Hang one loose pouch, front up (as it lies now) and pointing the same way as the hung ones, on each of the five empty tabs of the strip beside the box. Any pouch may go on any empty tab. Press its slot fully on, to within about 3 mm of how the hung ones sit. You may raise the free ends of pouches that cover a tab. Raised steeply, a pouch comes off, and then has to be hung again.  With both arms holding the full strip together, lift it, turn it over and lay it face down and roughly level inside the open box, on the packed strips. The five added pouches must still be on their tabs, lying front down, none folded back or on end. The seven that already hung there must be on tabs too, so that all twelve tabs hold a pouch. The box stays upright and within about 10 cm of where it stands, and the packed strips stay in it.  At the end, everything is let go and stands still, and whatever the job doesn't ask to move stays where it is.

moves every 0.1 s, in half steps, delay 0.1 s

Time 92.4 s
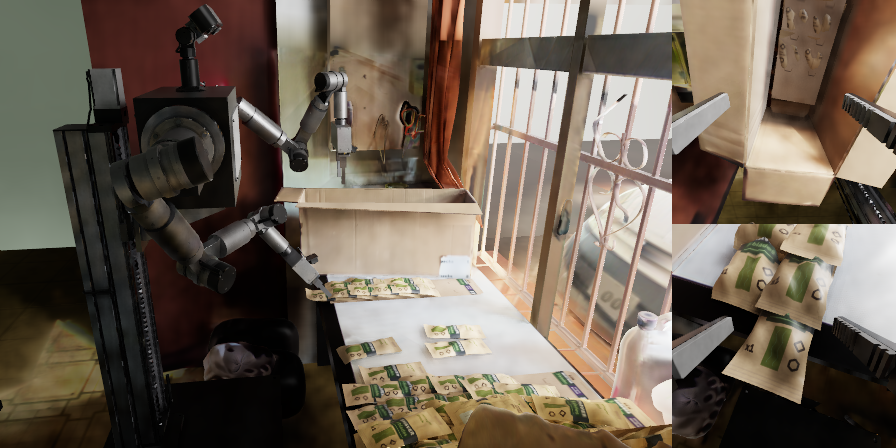C520 R490673576555579528545500411080e424611488 L503605643502600499513498401093e466583662

R506530501
R502516498e519506495
R500508500500500500494e517504496
R502502500498500500494
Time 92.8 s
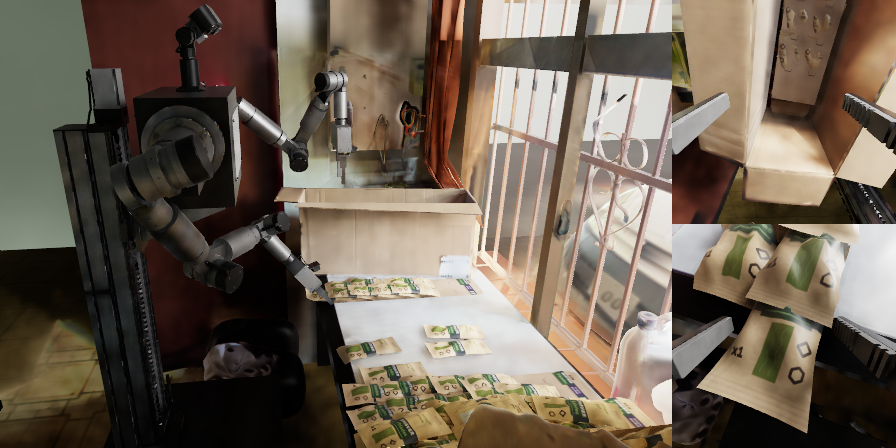C520 R491679577555579528545501411079e427611488 L503605643502600499513498401093e466583662

R500500500500500500488
R500500500500500500488
R500500500500500500488
R500498500500500500488
